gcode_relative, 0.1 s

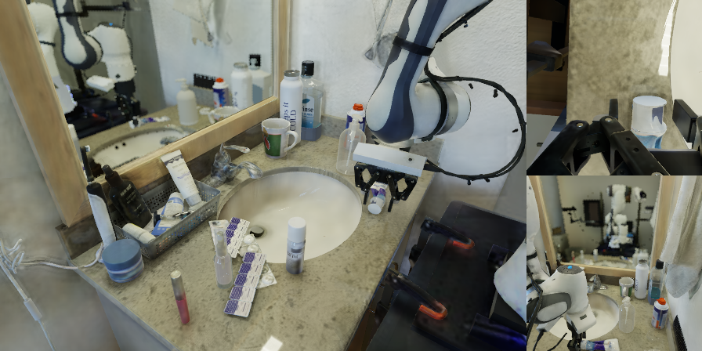R 324 -109 31, 1 4 -100, 99 16 2, 55. Camera 127 571 511, 54 -66 -52, -78 -63 -1

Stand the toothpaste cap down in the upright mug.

G91 G1 X3.9 Y-6.1 Z6.8 A1.6 B0.7 C1.7 S54.6
